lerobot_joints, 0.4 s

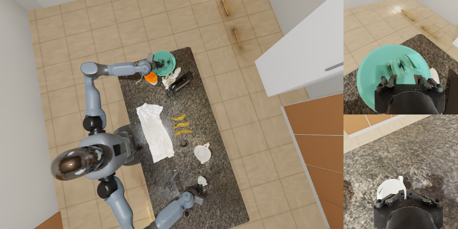R joints -128 -22 74 84 138 -20 32, 592 -517 86, 51 -15 -85, -45 -89 -12, 6. L joints 122 12 -83 -86 -142 15 -53, 562 628 171, 49 39 -78, 74 -66 14, 44. Camera 476 8 1329, 3 12 -99, 96 -29 0
{"right_j1.pos": -128.3, "right_j2.pos": -21.8, "right_j3.pos": 74.0, "right_j4.pos": 84.4, "right_j5.pos": 137.7, "right_j6.pos": -20.3, "right_j7.pos": 31.9, "right_grip.pos": 6, "left_j1.pos": 122.2, "left_j2.pos": 11.7, "left_j3.pos": -82.9, "left_j4.pos": -86.2, "left_j5.pos": -142.1, "left_j6.pos": 15.1, "left_j7.pos": -52.6, "left_grip.pos": 43}

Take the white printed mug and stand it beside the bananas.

{"right_j1.pos": -126.4, "right_j2.pos": -21.4, "right_j3.pos": 76.5, "right_j4.pos": 89.2, "right_j5.pos": 139.7, "right_j6.pos": -23.4, "right_j7.pos": 35.6, "right_grip.pos": 0, "left_j1.pos": 122.2, "left_j2.pos": 11.7, "left_j3.pos": -82.9, "left_j4.pos": -86.2, "left_j5.pos": -142.1, "left_j6.pos": 15.1, "left_j7.pos": -52.6, "left_grip.pos": 44}
